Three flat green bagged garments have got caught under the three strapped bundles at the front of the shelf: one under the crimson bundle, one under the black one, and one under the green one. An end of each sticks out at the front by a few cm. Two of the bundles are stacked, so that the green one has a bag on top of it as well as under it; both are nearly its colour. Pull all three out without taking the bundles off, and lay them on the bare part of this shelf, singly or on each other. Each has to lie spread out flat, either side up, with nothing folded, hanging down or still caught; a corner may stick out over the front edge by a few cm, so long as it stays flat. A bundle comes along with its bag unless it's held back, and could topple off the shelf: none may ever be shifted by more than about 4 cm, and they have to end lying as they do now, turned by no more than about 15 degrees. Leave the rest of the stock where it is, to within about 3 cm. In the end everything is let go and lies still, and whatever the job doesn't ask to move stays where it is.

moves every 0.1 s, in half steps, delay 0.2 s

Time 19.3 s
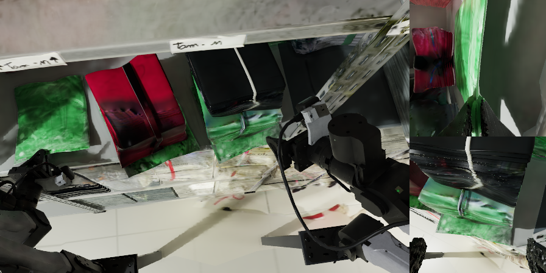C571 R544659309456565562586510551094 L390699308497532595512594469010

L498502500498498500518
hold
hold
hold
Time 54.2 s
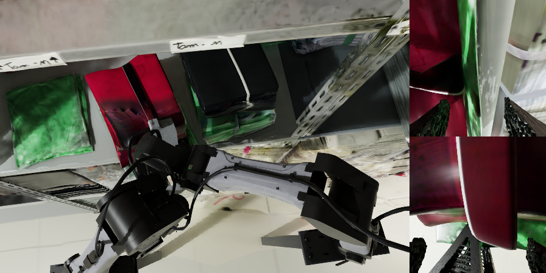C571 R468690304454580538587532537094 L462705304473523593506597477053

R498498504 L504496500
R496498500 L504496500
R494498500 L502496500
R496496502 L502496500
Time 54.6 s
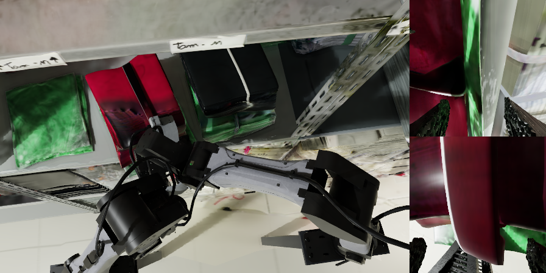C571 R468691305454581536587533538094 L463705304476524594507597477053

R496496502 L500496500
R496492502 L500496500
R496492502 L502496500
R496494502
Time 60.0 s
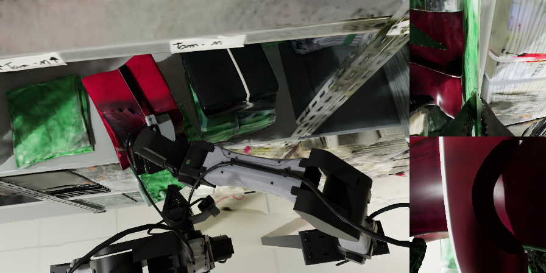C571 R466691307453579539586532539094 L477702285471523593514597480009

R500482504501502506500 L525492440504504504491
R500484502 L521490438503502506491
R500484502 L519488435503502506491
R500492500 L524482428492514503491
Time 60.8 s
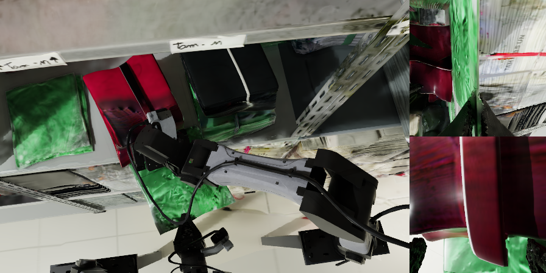C571 R466688310452576543586533539094 L487703265480533592514594470009

R501514486 L524432456489522509491
R514510475 L499420488504516518491
R525504464 L488410505514516521491
R556482453507480491500 L485398515520520520491
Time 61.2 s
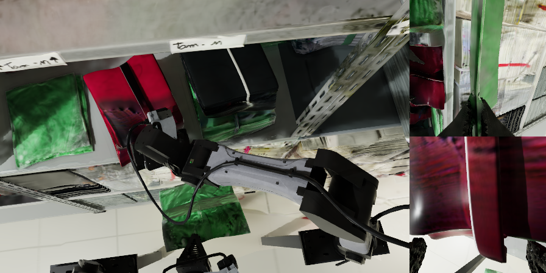C571 R466688310451575544586534539094 L494698253498548588518586453009

R577466438518458481500 L483392517524524520491
R598462426524440472500 L482392519528526522491
R601462424529430466500 L478394522532528525491
R610472427525432464500 L480392522534528525491
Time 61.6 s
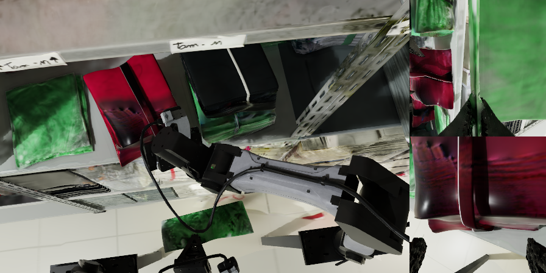C571 R476678309448570549584532544094 L494688253502549587518585451009

R618484430521436464500 L480394522534528525491
R628502436511448465500 L480394520534528525491
R634516439503458466500 L480394522536528525491
R633526441497466466500 L482392521536530523491
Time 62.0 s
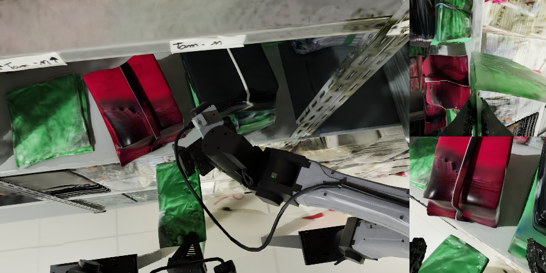C571 R495661307442560555575515564094 L493676255510545589514588454009

R631532441493468467500 L484394519536528523491
R629534441489468467500 L482396521538528523491
R627536440487468469500 L484398521538526523491
R578556436480466470500 L487420517534520521491
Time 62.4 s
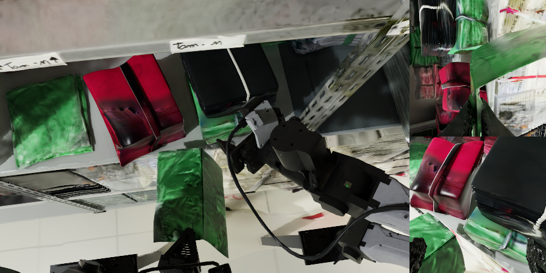C571 R519650308443554562575504566094 L492665256518540590510590457009

R524576432474464472500 L489442513530514521491
R484590432468462473500 L493460509529510518491
R475590438466466475500 L493466509527508516491
R477584442468468479500 L493466509525506514491
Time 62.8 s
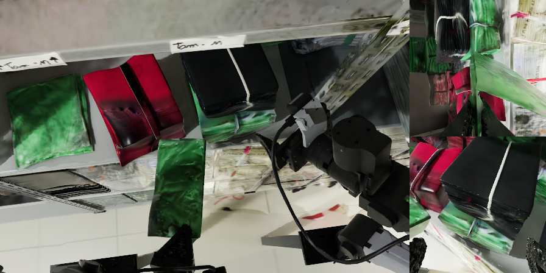C571 R535644308445551566576497565094 L491657257524537590504592461009

R476578446469470481500 L493466507523506512491
R478566448473474484500 L493470507521504510491
R486546457479480490500 L496474506517504507491
R493528469484486495500 L498480506514502503491
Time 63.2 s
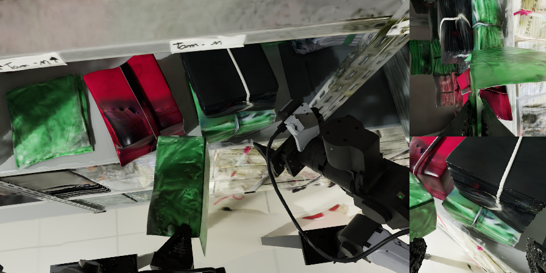C571 R534650306445557561572496569094 L491656258524534591501593464009

R498512482490492499500 L500486502508502501491
R499504492496496500500 L502494500
hold
hold
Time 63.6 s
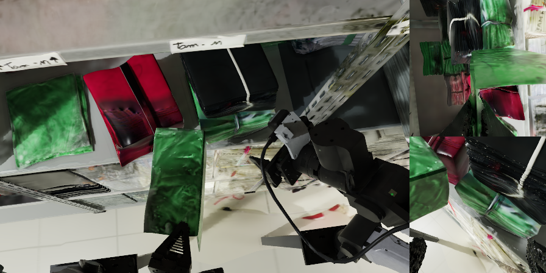C571 R532656300443566550566500576094 L490653258524528593497596472009

R502498504
R502496504
R500496504
R500498502
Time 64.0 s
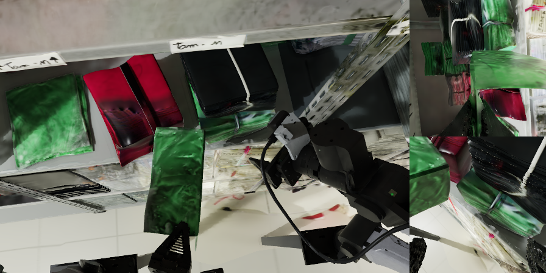C571 R532656300443566549565500576094 L490653258525527593496596473009

R500498502
R502498504
R502498504
R500498504
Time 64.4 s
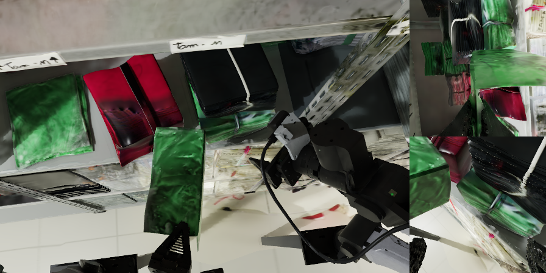C571 R532656300443566549565500576094 L490653258525527593496596473009

R500498502
L496452502504500498491
R502498504 L492402505510502497491
R500498502 L479362516514498497491
L461348531518492500491
L431366556517486507491
R500496502 L411386575517482511491
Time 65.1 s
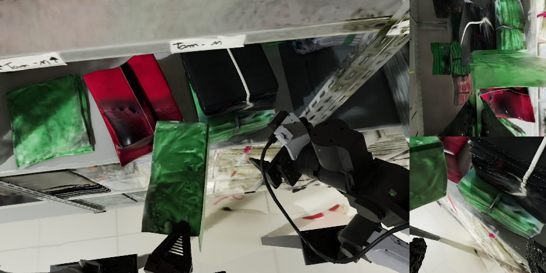C571 R532656300443566549565500576094 L491639259526525593502596474009

R500496502 L386416597515482513491
R500496502 L381432600515486511491
L389456601515490513491
L403470608513494517491
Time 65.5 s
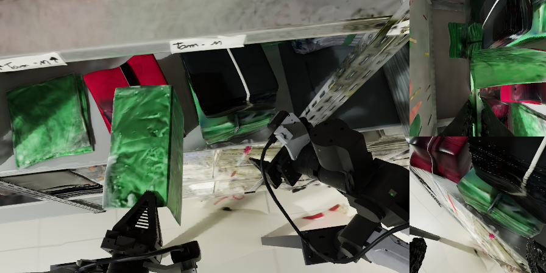C571 R532656300443566549565500576094 L475622271516520597506598479009

L404474618511498513491
L408466621513506507491
L432456613520522504491
L475456610522540502491
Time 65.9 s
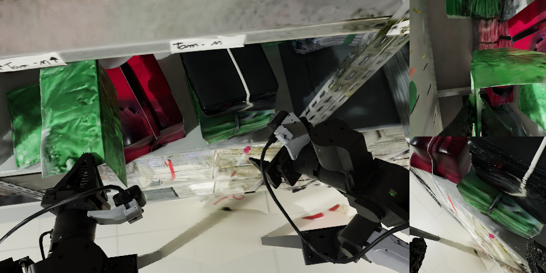C571 R532656300443566549565500576094 L446623286490522597506597479009

L478472615522544500491
L464482619522536500491
L462486615524532498491
L461478609528528500491
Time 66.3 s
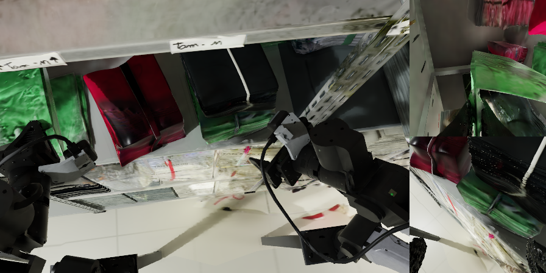C571 R532656300443566549565500576094 L424624301478523595505597477009

L462490593534522501491
L459510581534516503491
L485528555534518505491
L505536541534520507491
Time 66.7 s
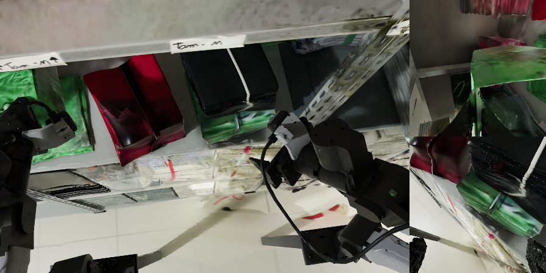C571 R532656300443566549565500576094 L411635316478529593508596472009

L520540528536520507491
L522540524536518507491
L513536517536516507491
L503528512536516507491
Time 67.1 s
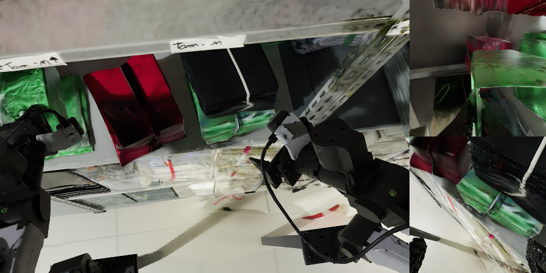C571 R532656300443566549565500576094 L409654319479530593509595472009

L484512505538516507491
L466504499536516507491
L463514489528518506491
L467522485522522506491
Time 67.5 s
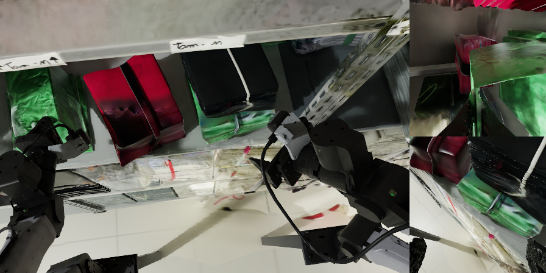C571 R532656300443566549565500576094 L406667319479527594509596474009

L477526484516524505491
L479524484514526505491
L483524483510526505491
L482528480506526502491
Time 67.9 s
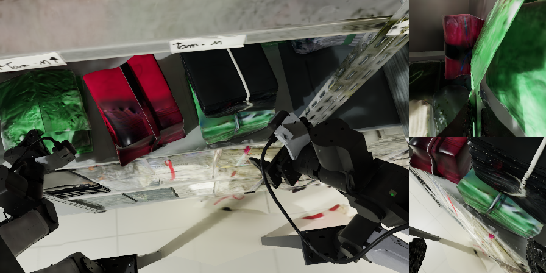C571 R532656300443566549565500576094 L394678315476528593512596474009

L493530483504526502491
L503532490502524502491
L514532497500524502491
L520530500500522502491
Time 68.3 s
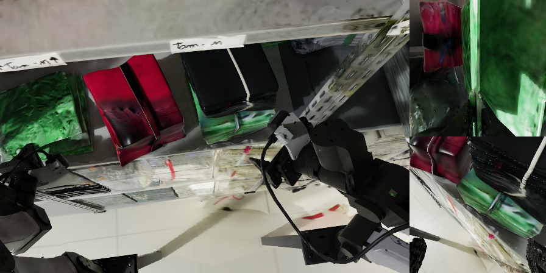C571 R532656300443566549565500576094 L386691308479535591515593468009

L520512504504520502491
L522502506506518500491
L522500504506516497491
L522500504506514495491
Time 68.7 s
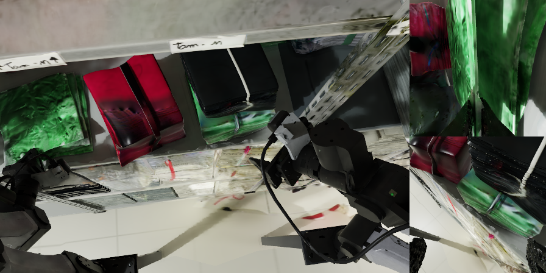C571 R532656300443566549565500576094 L386695307481538590513592463009

L522500504506514495491
L522500504506514495491
L522500504504514494491
L522500504504514494491
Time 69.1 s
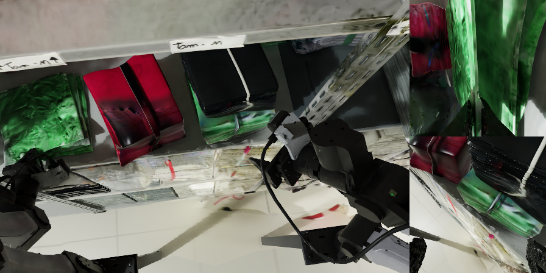C571 R532656300443566549565500576094 L386696307481538590512592464009

L522500502502512496491
L516498501502508496491
L510498501
L506500500
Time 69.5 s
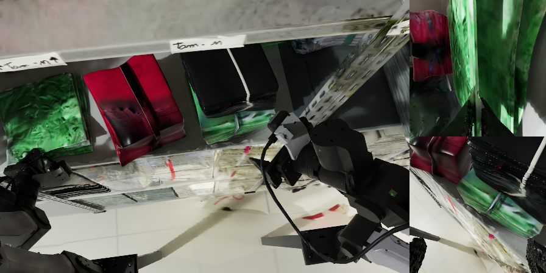C571 R532656300443566549565500576094 L388696308486537592512593465009

hold
hold
hold
hold
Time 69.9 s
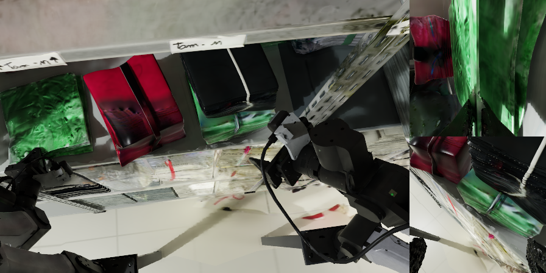C571 R532656300443566549565500576094 L389696308488536592512593465009

L500500498500500500523
L498500498500498500523
L500500498500498500517
hold
hold
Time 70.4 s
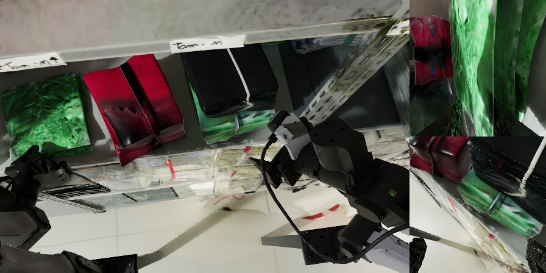C571 R532656300443566549565500576094 L389695308488536592512593465031

hold
L504500474
L510498453500494500500
L515480437500492502500
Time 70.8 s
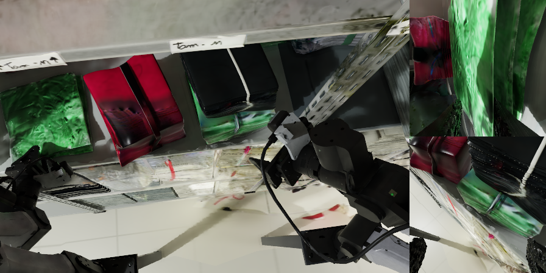C571 R532656300443566549565500576094 L389696308488537592512593465031

L518462433500492504500
L518432447500498504500
L520422457494500500500
L527428460487502493500
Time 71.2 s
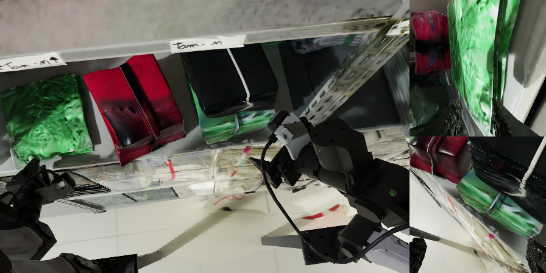C571 R532656300443566549565500576094 L391694299484537591515592465031

L534442459479502482500
L525480468478502478500
L522512478480502478500
L517530485484504481500
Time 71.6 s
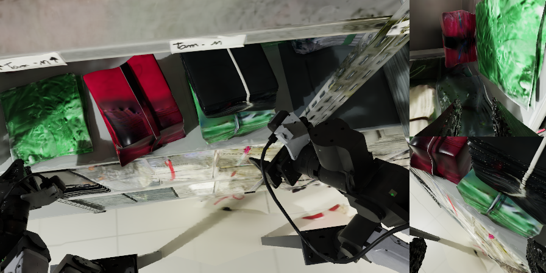C571 R532656300443566549565500576094 L393673293479532592507595469031

L511520493489504489500
L502502498494502496500
L498492500
L496486502
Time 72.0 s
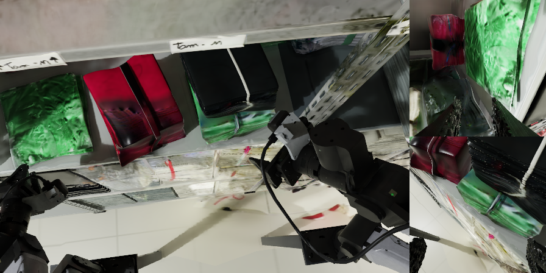C571 R532656300443566549565500576094 L395678291483541589517591461031

L494484503504502504500
L498490502
L498492502
L498494502
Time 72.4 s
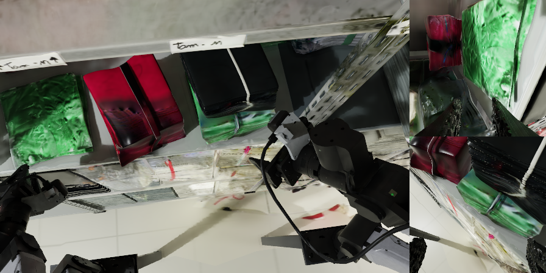C571 R532656300443566549565500576094 L395677291484543589517590460031

L498494502
L498496502
L498496502
L498496502
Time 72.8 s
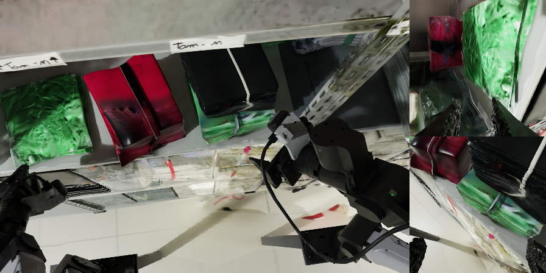C571 R532656300443566549565500576094 L395677291484542589517590460031

L498496502
L498496502
L498496502
hold
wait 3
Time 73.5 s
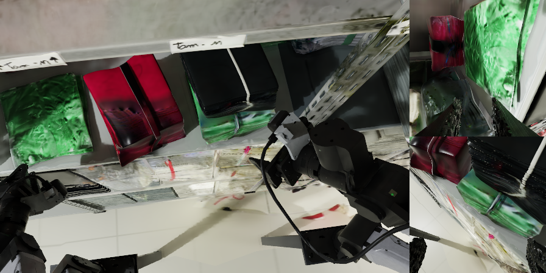C571 R532656300443566549565500576094 L395677291484541590516591461031

hold
hold
hold
hold
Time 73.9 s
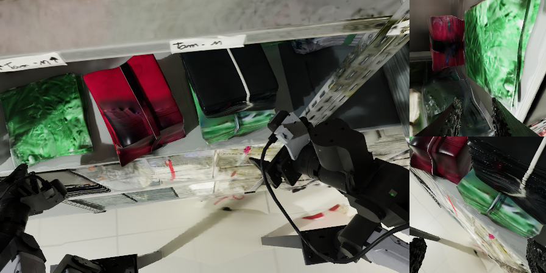C571 R532656300443566549565500576094 L395676291484541590516591461031

done
